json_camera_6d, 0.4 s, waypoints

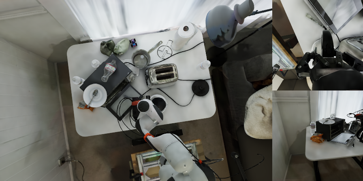R 102 113 1325, 18 9 98, -2 -100 10, 63. Camera 1474, 0 -7 -100
{"arm": {"position": [0.102, 0.113, 1.325], "rotation": [-0.983, 0.038, 0.179, -0.021, -0.995, 0.096], "gripper": 0.063}}

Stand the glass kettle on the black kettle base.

{"arm": {"position": [0.100, 0.106, 1.332], "rotation": [-0.986, 0.016, 0.169, -0.005, -0.998, 0.067], "gripper": 0.023}}
